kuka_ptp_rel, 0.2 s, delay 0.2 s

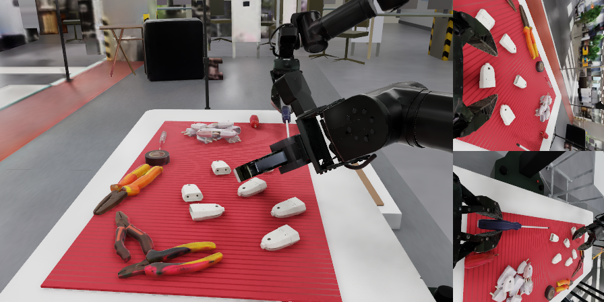R joints -38 -63 59 -47 -32 -36 78, 380 -411 62, 1 69 -72, 100 -2 0, 25. L joints -22 38 -50 -106 40 30 5, 486 9 50, 60 -58 -54, -70 -72 0, 86. Camera 483 787 395, 6 -93 -36, -100 -6 0

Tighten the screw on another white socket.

R: PTP_REL {A1 -0.18, A2 2.56, A3 -0.05, A4 4.32, A5 0.68, A6 -2.22, A7 0.64}
R: GRIP(0.0)
L: GRIP(86.3)
